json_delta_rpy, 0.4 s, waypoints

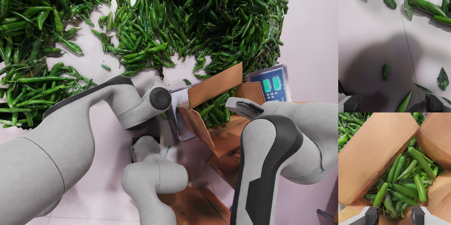R 267 -506 422, 0 0 -100, -36 -93 0, 35. L 268 -202 165, -13 1 -99, 87 -49 -12, 70. Camera 307 -121 826, -11 -28 -96, 4 -96 27

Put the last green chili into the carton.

{"right": {"position": {"x": 0.2, "y": -0.1, "z": -0.3}, "rotation": {"roll": 0.0, "pitch": 0.1, "yaw": -0.1}, "grip": 0.46}, "left": {"position": {"x": -74.5, "y": -125.2, "z": -57.7}, "rotation": {"roll": -8.1, "pitch": -8.6, "yaw": 24.1}, "grip": 0.94}}
